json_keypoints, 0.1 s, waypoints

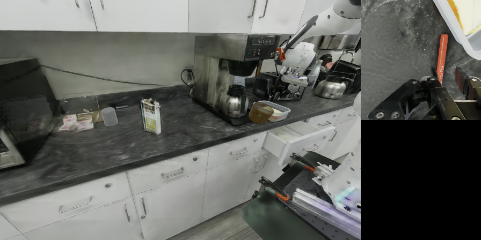R 374 487 265, -12 18 -98, -71 67 21, 31. Camera -636 45 619, 47 74 -48, 84 -54 -1
{"arm": {"points": [388.1, 465.8, 382.0, 392.1, 469.8, 259.5, 355.8, 503.8, 269.9]}}

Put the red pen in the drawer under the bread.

{"arm": {"points": [388.9, 480.3, 352.0, 384.8, 483.7, 229.8, 351.7, 515.4, 240.9]}}
